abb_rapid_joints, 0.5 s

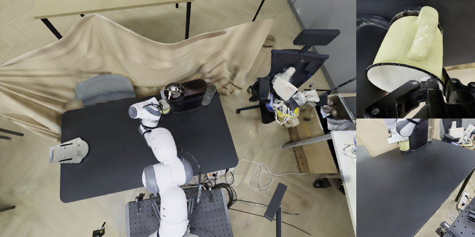R joints -10 57 20 -76 -72 139 79, 827 -3 105, 44 -40 -80, 49 86 -16, 11. Camera 312 -68 1258, 31 -5 -95, -15 -99 0
MoveAbsJ [-9.8,56.8,20.0,-75.9,-72.1,138.8,78.8], vmax, fine, tool0;
g_MoveTo 11.1;

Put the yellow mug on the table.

MoveAbsJ [-9.7,53.7,21.3,-77.3,-69.9,136.8,77.3], vmax, fine, tool0;
g_MoveTo 0.0;
